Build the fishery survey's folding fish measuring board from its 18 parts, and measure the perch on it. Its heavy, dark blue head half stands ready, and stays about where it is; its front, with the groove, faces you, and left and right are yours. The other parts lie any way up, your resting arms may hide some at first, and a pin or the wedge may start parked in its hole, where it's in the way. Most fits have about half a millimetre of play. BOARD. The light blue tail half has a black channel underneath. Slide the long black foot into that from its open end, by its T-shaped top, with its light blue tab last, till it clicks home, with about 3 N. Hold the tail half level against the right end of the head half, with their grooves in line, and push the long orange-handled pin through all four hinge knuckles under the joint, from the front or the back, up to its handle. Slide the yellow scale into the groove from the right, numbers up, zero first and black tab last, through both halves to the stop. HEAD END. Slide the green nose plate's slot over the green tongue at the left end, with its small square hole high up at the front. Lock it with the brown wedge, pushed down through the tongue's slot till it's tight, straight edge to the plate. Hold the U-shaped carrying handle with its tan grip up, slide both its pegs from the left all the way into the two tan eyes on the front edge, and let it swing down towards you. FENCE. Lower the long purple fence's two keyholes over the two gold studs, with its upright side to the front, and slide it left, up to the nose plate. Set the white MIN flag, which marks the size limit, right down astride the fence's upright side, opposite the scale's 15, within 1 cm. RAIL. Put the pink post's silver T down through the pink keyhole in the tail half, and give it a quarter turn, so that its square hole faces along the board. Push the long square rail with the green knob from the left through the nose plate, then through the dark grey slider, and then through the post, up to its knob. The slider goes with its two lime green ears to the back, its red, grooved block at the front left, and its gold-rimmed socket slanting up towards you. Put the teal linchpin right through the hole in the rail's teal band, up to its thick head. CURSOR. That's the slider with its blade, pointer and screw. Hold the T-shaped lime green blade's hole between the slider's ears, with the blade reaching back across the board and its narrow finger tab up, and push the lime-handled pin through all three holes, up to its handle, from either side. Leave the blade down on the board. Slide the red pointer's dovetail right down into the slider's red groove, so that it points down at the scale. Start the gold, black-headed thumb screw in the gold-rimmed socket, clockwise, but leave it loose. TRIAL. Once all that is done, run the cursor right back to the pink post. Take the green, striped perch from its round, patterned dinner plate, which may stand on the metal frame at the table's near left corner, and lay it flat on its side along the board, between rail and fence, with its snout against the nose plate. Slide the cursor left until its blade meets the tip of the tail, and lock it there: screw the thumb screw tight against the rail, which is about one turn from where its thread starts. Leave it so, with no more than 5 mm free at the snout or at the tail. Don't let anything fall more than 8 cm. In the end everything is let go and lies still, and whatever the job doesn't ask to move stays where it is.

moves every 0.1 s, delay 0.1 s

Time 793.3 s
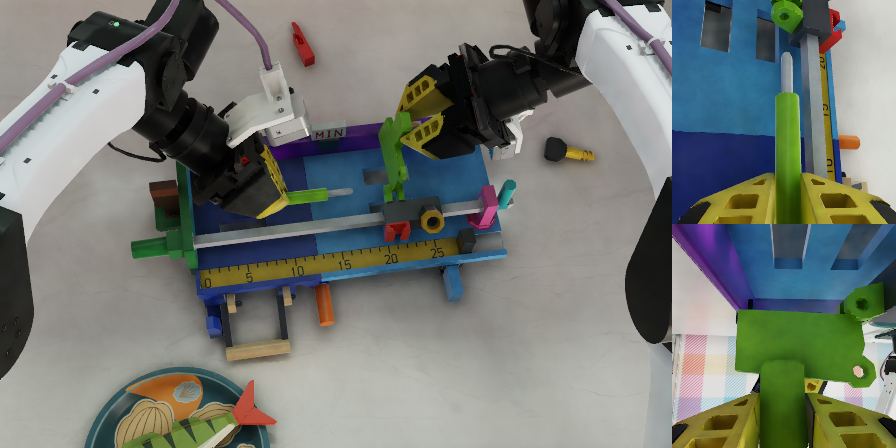C566 R523681357419558489515503401021 L493693343569569479514458410012

hold
R498501499500499496490
R495502498500499493490
R494502498501499491490
R495502499501500488490
R494502499502500486490
R494502498502500485490
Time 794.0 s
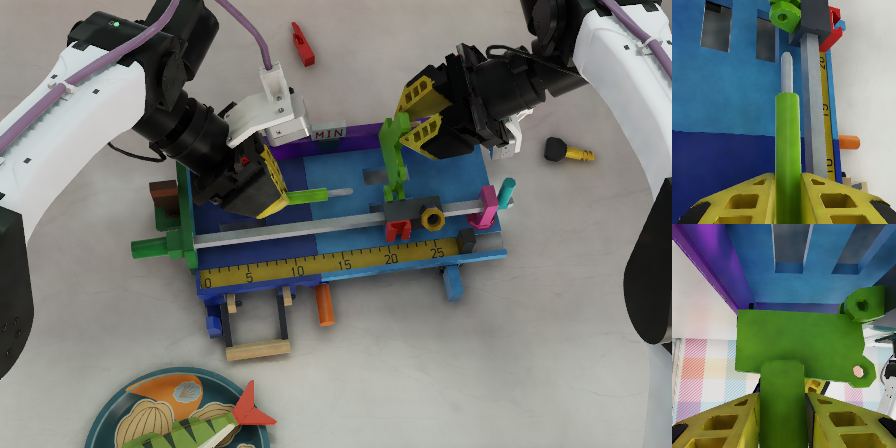C566 R522681357421560490515502401021 L493693343569569479514459410012

R494503498502499485490
R495504498502500486490
R496506498501500489490
R497507499501500491490
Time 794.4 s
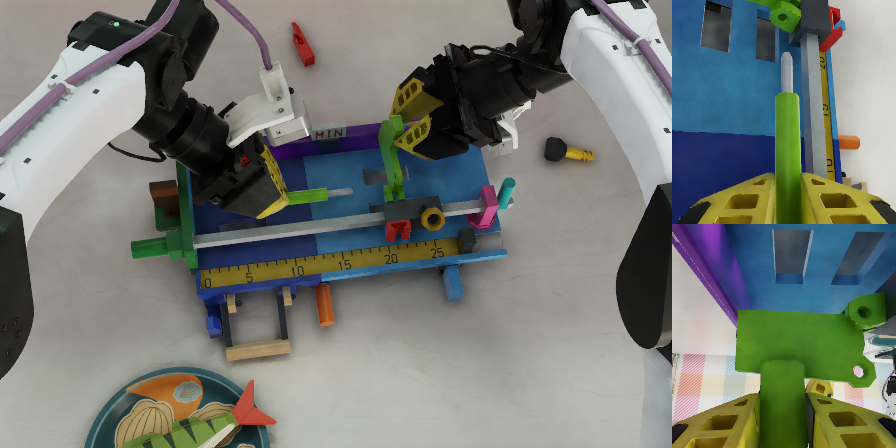C566 R521682357427567490516503401021 L493693343569569479514458410012

R497508499501500493490
R498509500501500495490
R498508499500501495490
R497508500500501496490
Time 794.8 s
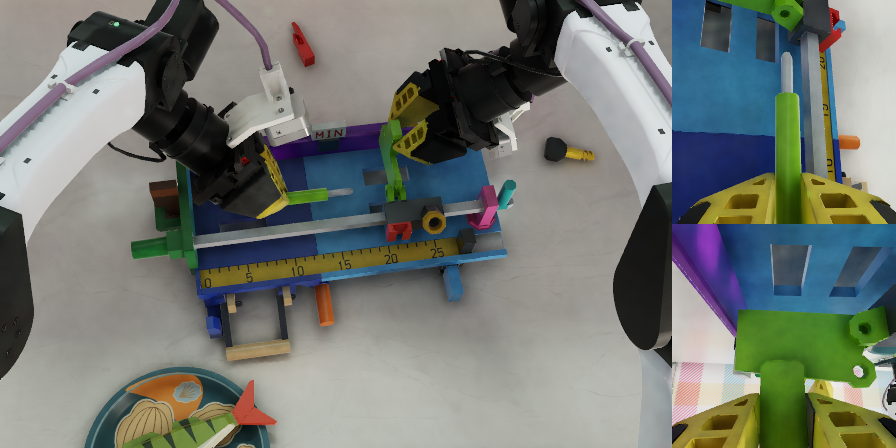C566 R521684357429569490516502401021 L493693343569569479514459410012

R497509500501500496490
R497507500501500496490
R497508499501500496490
R497509499501500496490
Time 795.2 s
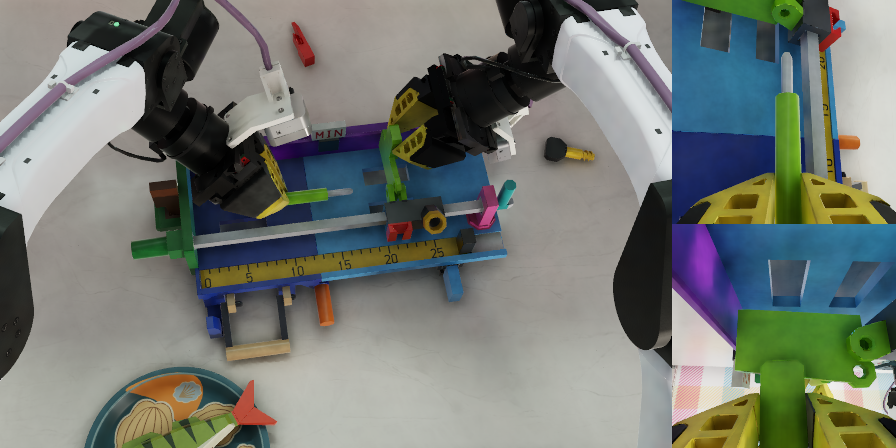C566 R521686357429570490516502401021 L493693343569569479514458410012

R497508499500500496490
R497504500501500496490
R496501501501500497490
R496501500501500497490
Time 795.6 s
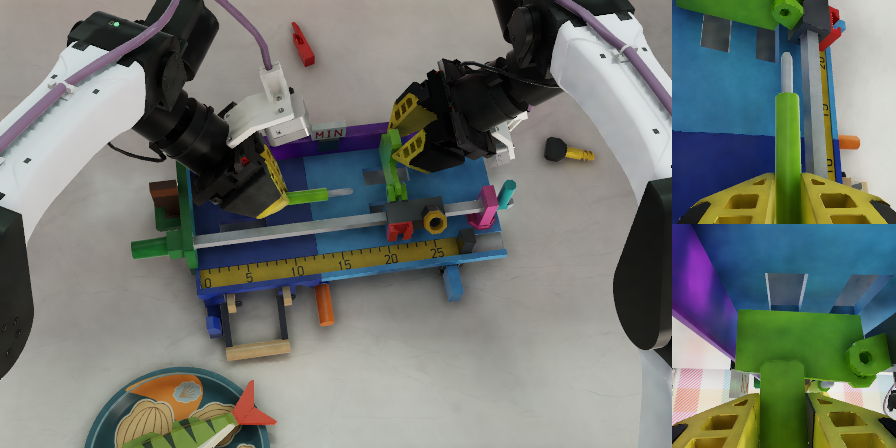C566 R521688357429570490516502401021 L493693343569569479514458410012

R496502500501500497490
R496501500501500497490
R497501499500500497490
R498500499
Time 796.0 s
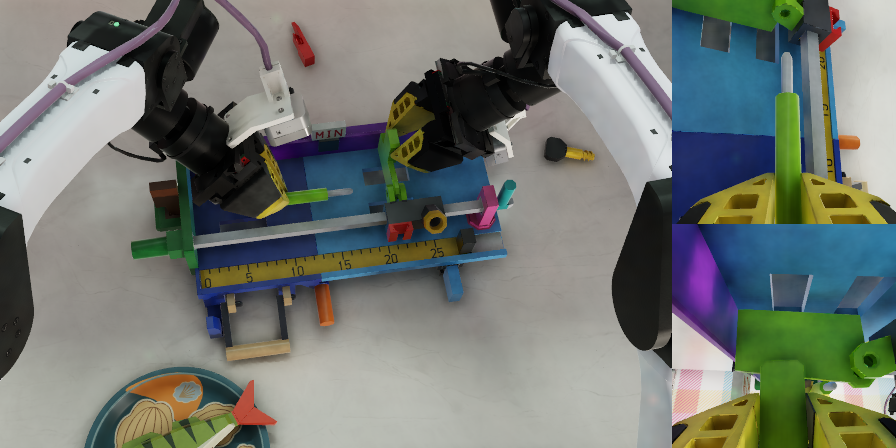C566 R521688357430571490516503401022 L493693343569569479514458410012

hold
hold
hold
R500498500
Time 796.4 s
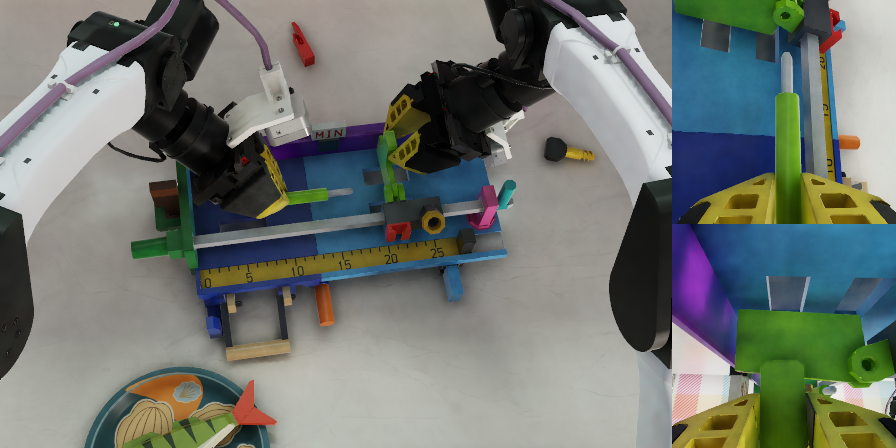C566 R521689357431572490516502401022 L493693343569569479514458410012

R500498500
R500498500
R500498500
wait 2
R500499499 L505502498500501499490
R500500499 L510503497
L513505497
L514507497500501500490
L512507496
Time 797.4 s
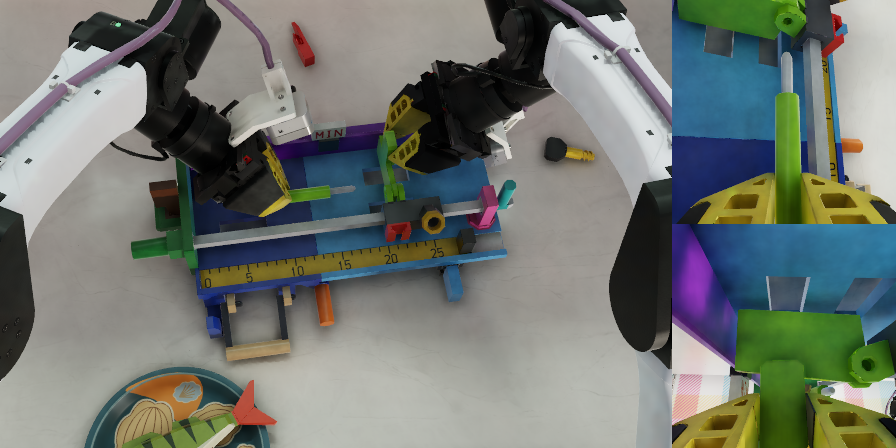C566 R521689357431572490516502401022 L495693344570569480513460409012

L511508496
L510508498
L510508499
L511506499
